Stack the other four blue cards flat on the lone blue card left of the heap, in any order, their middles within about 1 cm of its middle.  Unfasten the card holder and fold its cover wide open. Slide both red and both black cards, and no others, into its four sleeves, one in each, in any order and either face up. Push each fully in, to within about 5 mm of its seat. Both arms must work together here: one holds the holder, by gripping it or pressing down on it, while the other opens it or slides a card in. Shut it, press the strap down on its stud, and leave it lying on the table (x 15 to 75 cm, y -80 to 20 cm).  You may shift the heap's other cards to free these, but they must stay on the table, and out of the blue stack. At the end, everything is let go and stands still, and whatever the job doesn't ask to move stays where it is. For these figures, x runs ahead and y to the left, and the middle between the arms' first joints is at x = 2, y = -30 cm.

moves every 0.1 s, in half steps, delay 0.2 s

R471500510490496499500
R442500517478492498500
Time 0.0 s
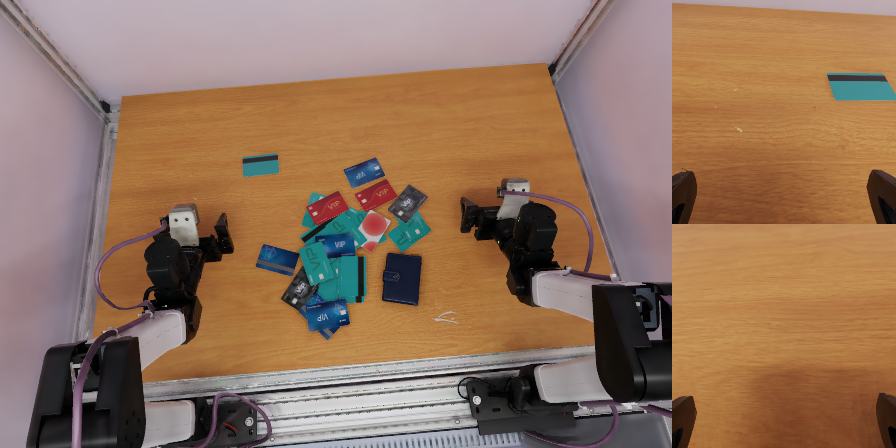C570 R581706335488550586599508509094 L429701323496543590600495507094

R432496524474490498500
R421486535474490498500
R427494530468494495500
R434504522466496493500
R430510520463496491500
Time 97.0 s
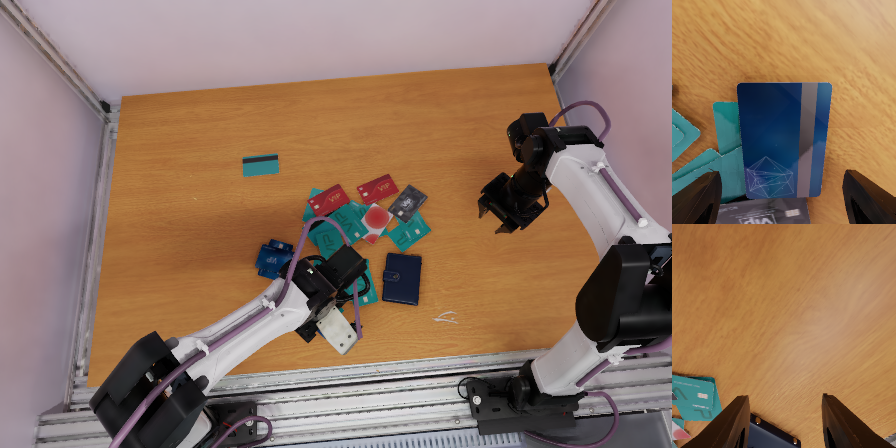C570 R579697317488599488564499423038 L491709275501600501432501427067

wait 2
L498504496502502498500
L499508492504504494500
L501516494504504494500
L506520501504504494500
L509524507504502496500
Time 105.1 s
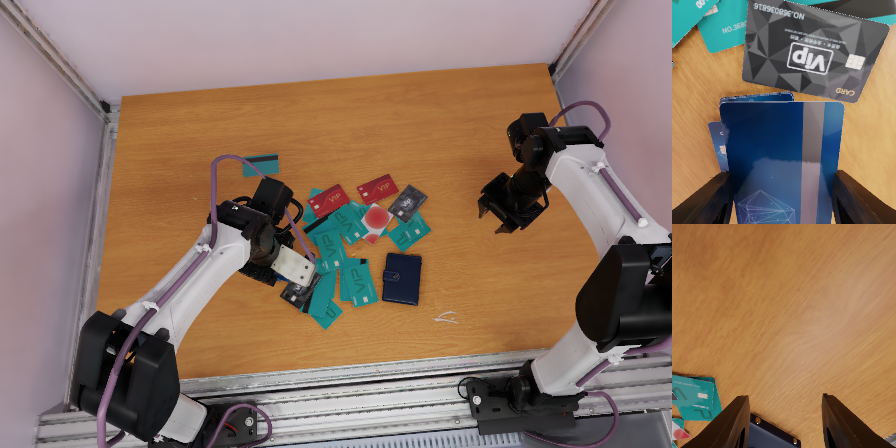C570 R579697317488599488564499423038 L469704299504600503463504407053

L480512524496492496500
L484508523498494496500
L488508525500494496500
L488508525
L488508525500494496500
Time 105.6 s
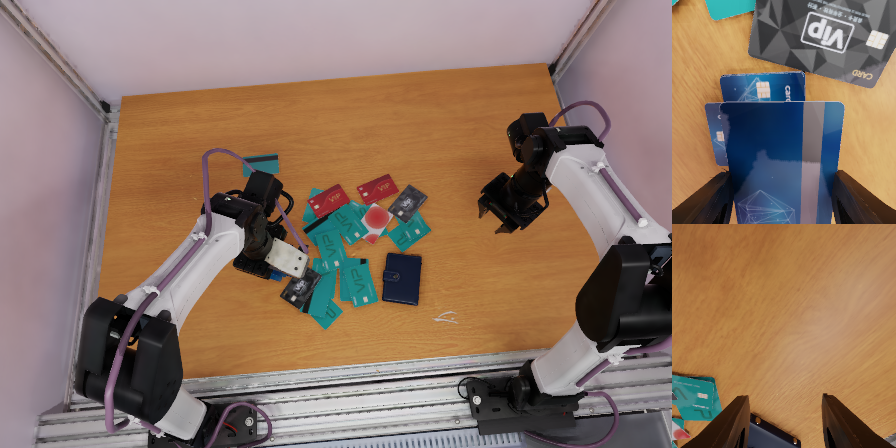C570 R579697317488599488564499423038 L465706302505600501468502405053

L490506525500494496500
L492504521
L497502516
L497502512
L497502512
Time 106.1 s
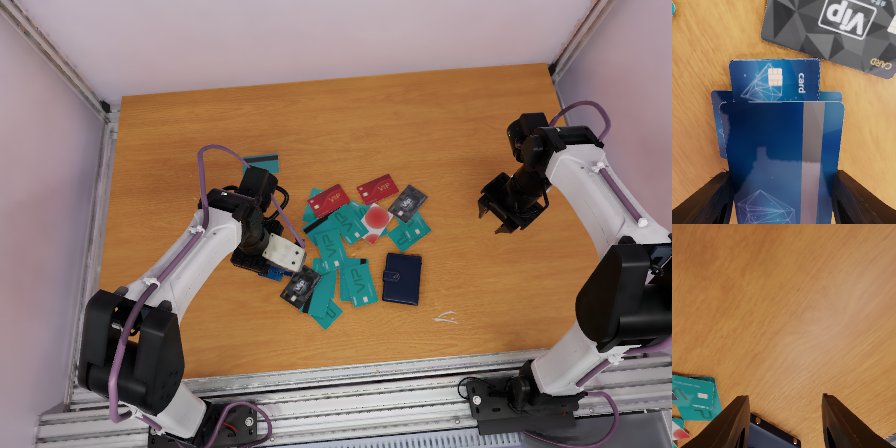C570 R579697317488599488564499423038 L464707304505600501471502404053

L497502512
L497502510
L499500508
hold
hold
hold
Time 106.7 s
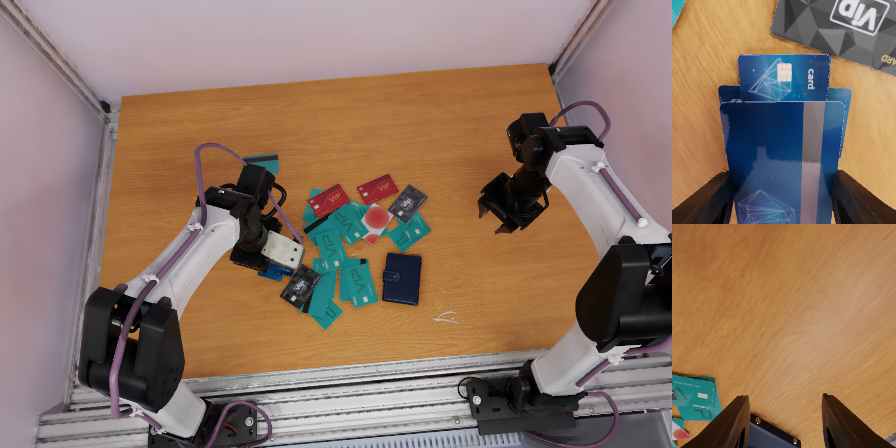C570 R579697317488599488564499423038 L463707305506600501472503404053

hold
hold
L510512495496502502500
L521520492494500501500
L525522492494500501500
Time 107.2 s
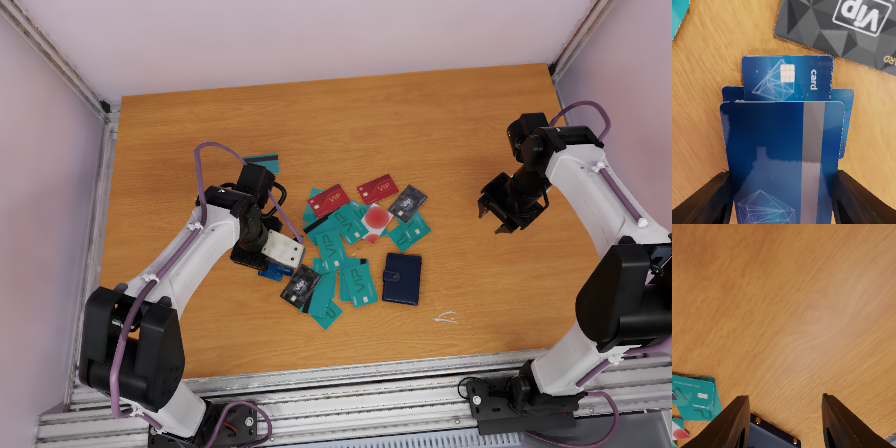C570 R579697317488599488564499423038 L464707306507600501472503404053

L523520492
L520518496
L514518497
L510522495
L509524491
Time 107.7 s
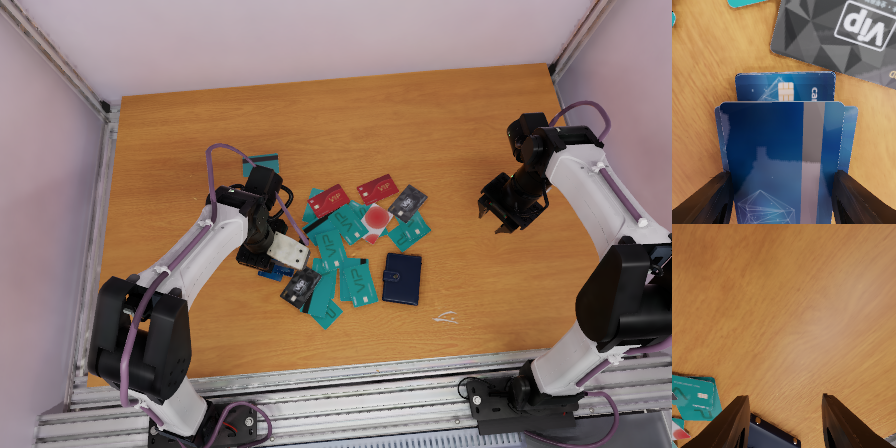C570 R579697317488599488564499423038 L466711306506600499470501404053

L507526487
L506530482
L506528482
L506524482
L506518482
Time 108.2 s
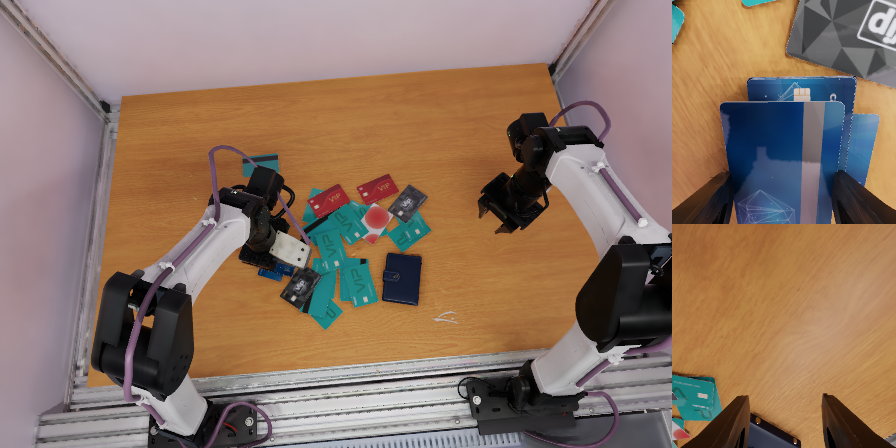C570 R579697317488599488564499423038 L466713307506600500471502404053

L506514482
L506512480
L506512480
L504512480494498501500
L504510482
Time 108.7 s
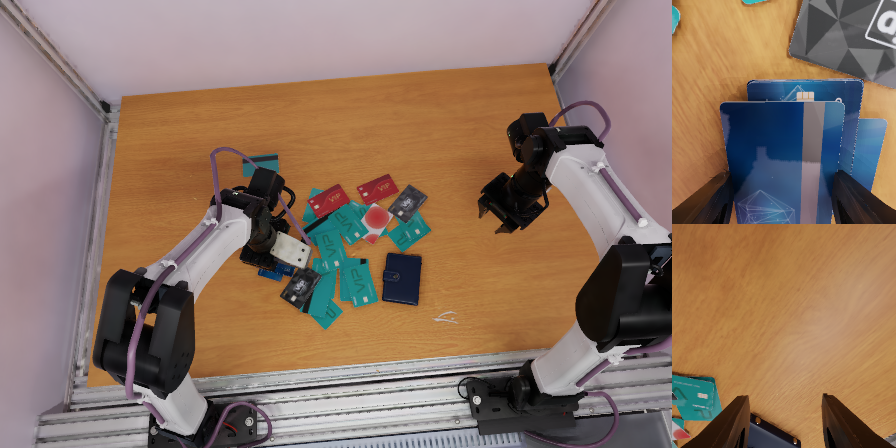C570 R579697317488599488564499423038 L466714307507600500471502404053

L501506490
L501502494498498502509
hold
hold
hold
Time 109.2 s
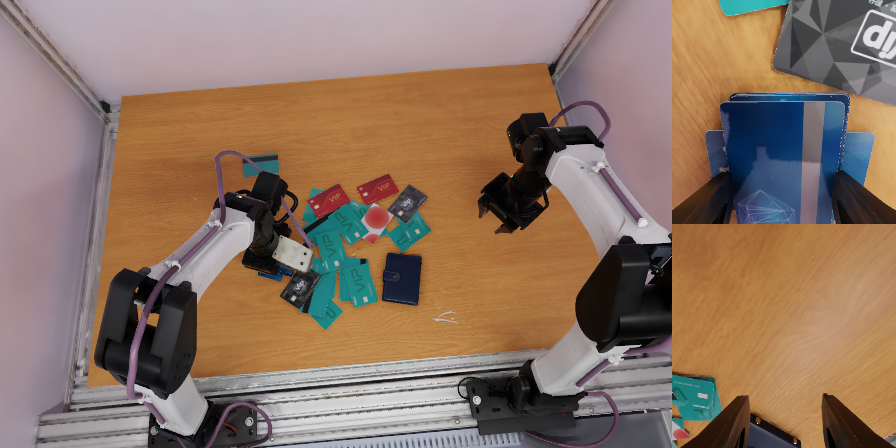C570 R579697317488599488564499423038 L467715305506600499472500404053

L496500498
L496500498500502500514
hold
L496500498500502500496
L498498502500500500494
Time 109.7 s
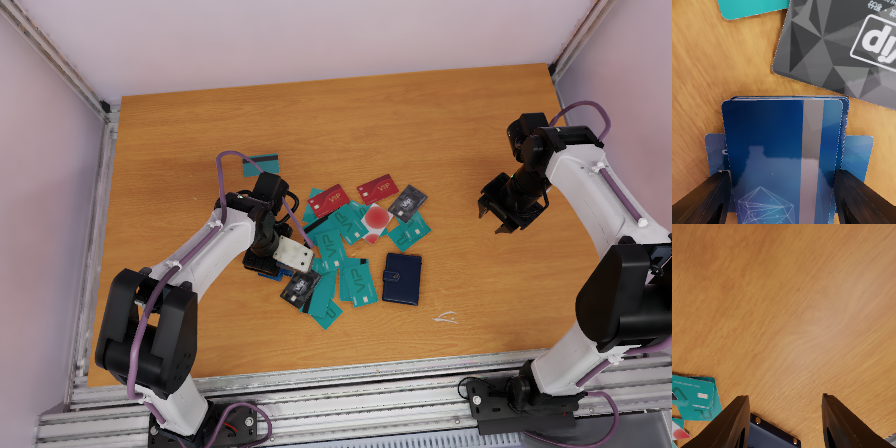C570 R579697317488599488564499423038 L467716304506600498472500404066

L498498504500500500494
L498498502
L498496502
L498496504
L500496504
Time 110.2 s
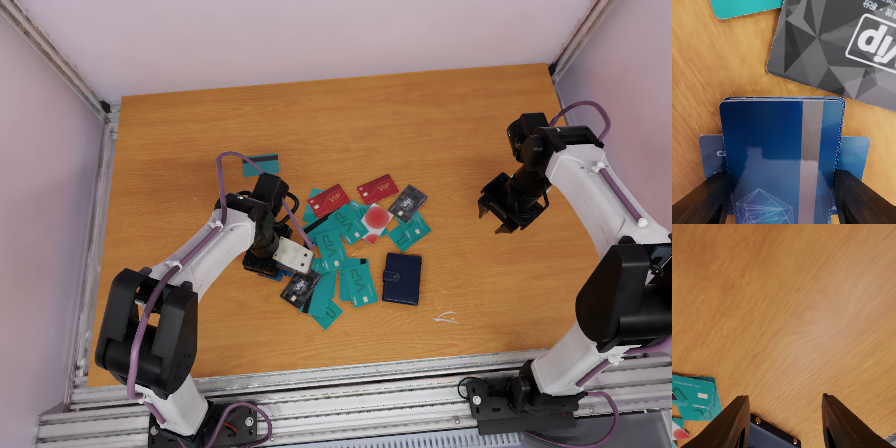C570 R579697317488599488564499423038 L467716304506600498472500404057

L500498504
L502498504
L501498506
L502498504
L502498504
L502498504
L502498504
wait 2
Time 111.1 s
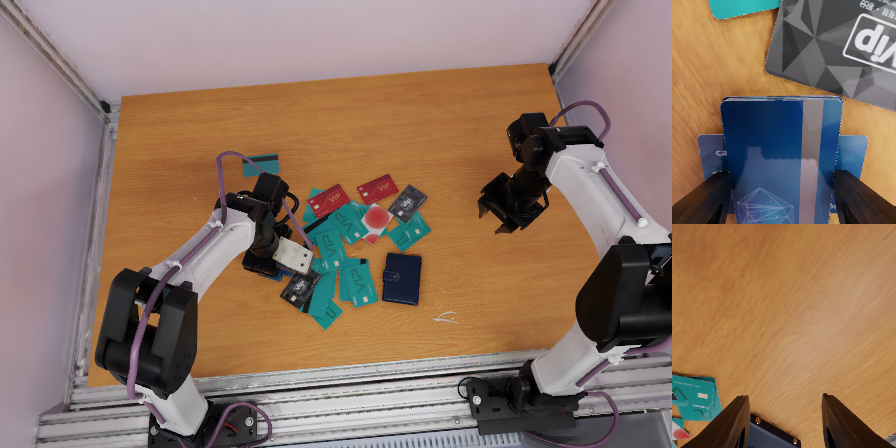C570 R579697317488599488564499423038 L467716304506600498472499404057

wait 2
L500498500
L500494498
L500486498
L500478498
L500468500
L500458500
L498450500
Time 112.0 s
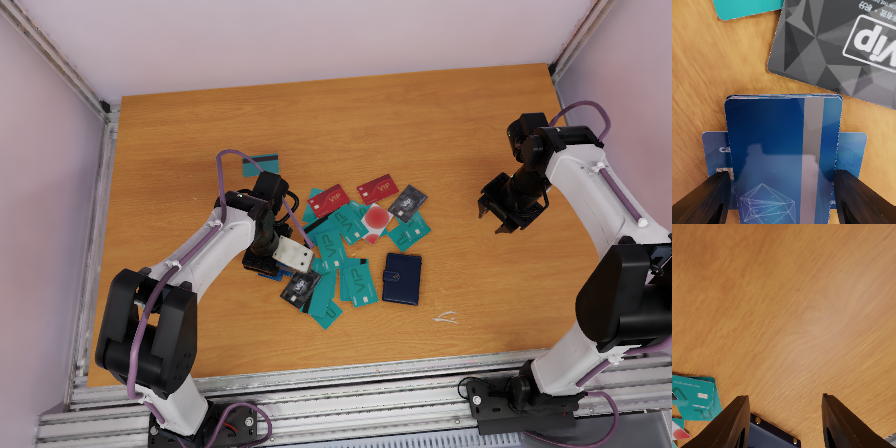C570 R579697317488599488564499423038 L467715304506600497472499404057

L498444498
L509436493
L521432490
L542440484506484499506
L560454479506466499506
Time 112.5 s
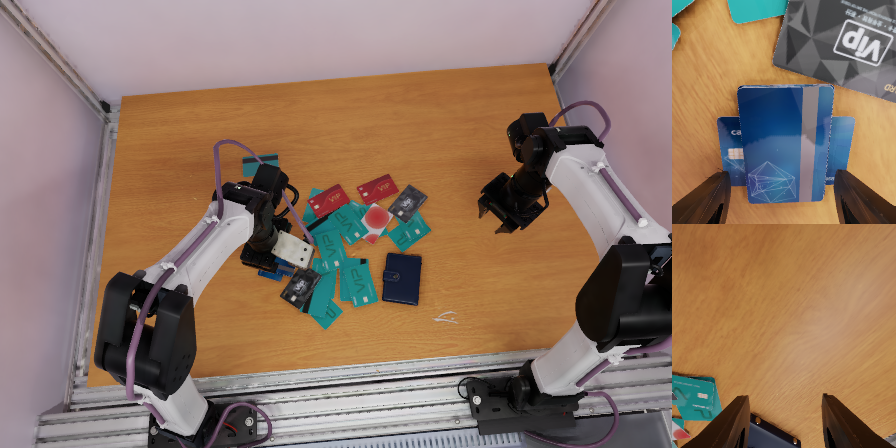C570 R579697317488599488564499423038 L468708305505600496471498404057

L570468474504452500508
L572472476504440500500
L570474482506434501507
L569478486506430501500
L567482486506430503507
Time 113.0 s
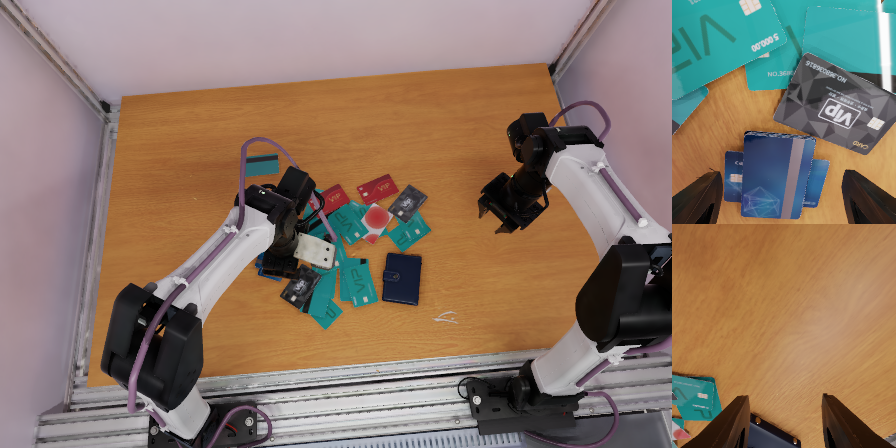C570 R579697317488599488564499423038 L480704300505600497490498401067

L567484488504430502500
L567490488504430502506
L565498486500428504500
L566502484500428504507
L566500484500428504505
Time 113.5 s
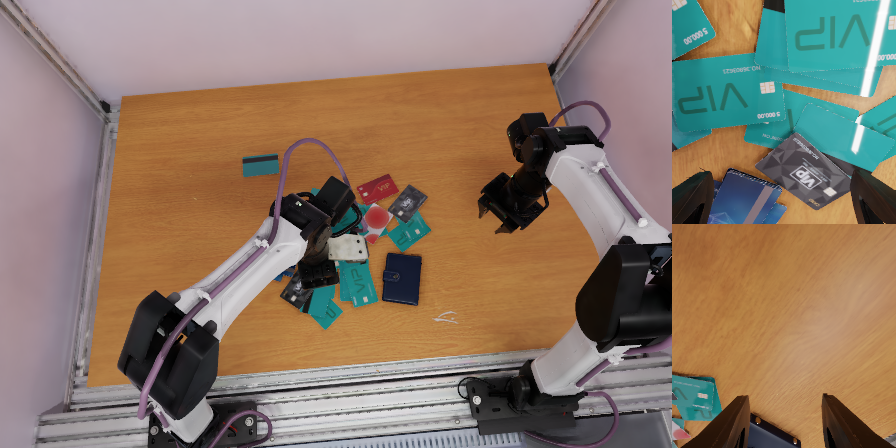C570 R579697317488599488564499423038 L493702297506600500521499402076

L568498484502430504507
L568496484502430504500
L565496486502430504507
L564498483502428504505
L564498483502428504500
